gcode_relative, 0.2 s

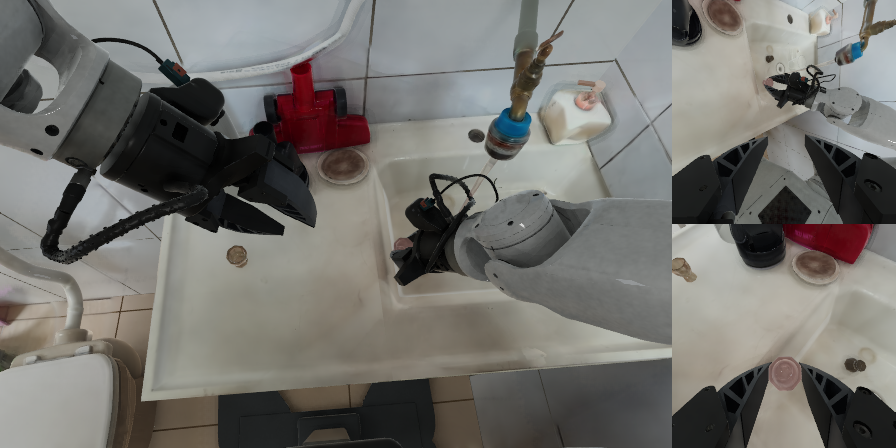R 335 -159 46, 38 33 -86, 64 -77 -1, 34. L 275 6 300, -12 -65 -75, -13 -74 66, 56. Camera 109 -27 629, 44 -3 -90, -7 -100 0

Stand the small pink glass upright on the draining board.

T1 G91 G1 X-3.9 Y43.6 Z-3.2 A-2.1 B1.8 C2.8 S27.2
T2 G91 G1 X0.0 Y0.0 Z0.0 A0.0 B0.0 C0.0 S56.1
